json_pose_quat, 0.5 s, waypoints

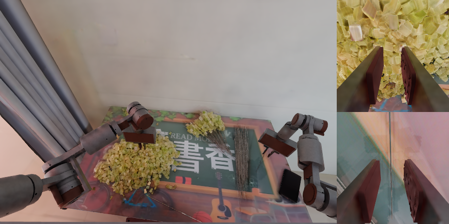R 521 -573 46, 0 1 -100, -64 -77 0, 22. L 517 136 120, 0 0 -100, -8 -100 0, 17. Base. Camera 61 0 884, 68 0 -73, 0 -100 0
{"right": {"position": [0.521, -0.573, 0.046], "rotation": [0.003, -0.940, 0.341, 0.003], "gripper": 0.022}, "left": {"position": [0.517, 0.136, 0.120], "rotation": [0.001, 0.999, -0.040, 0.002], "gripper": 0.017}, "base": [0.000, 0.000, 0.000]}

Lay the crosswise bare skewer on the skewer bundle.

{"right": {"position": [0.521, -0.572, 0.044], "rotation": [0.002, -0.940, 0.341, 0.003], "gripper": 0.021}, "left": {"position": [0.522, 0.319, 0.124], "rotation": [0.001, 0.999, -0.042, 0.002], "gripper": 0.018}, "base": [0.000, 0.000, -0.001]}
